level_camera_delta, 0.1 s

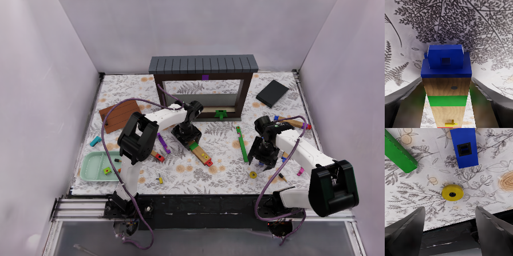R 257 889 350, 1 100 6, 89 2 -46, 57. L -25 936 471, 0 100 0, 78 -1 63, 49. Camera 949, -2 86 51, 100 2 0

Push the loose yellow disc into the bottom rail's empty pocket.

R497504484493506502501 L500500500500500500499
